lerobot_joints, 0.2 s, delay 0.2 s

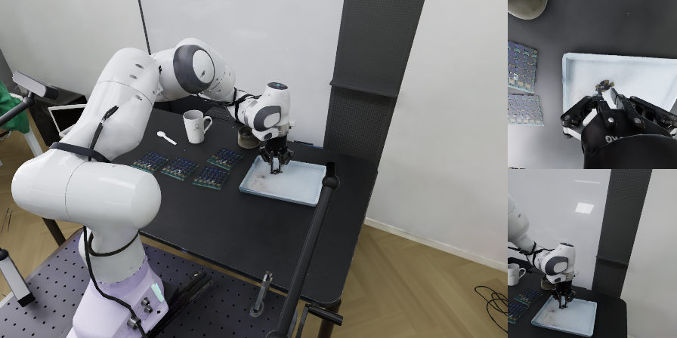R joints 11 62 -24 -83 32 139 145, 689 -110 34, -1 -1 -100, 16 -99 1, 27. Camera -285 -437 862, 71 31 -63, 39 -92 -1
{"j1.pos": 10.7, "j2.pos": 61.9, "j3.pos": -23.6, "j4.pos": -82.9, "j5.pos": 31.7, "j6.pos": 138.7, "j7.pos": 144.9, "grip.pos": 30}

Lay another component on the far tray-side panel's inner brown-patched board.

{"j1.pos": 10.4, "j2.pos": 63.1, "j3.pos": -23.8, "j4.pos": -80.2, "j5.pos": 31.7, "j6.pos": 137.2, "j7.pos": 145.4, "grip.pos": 31}
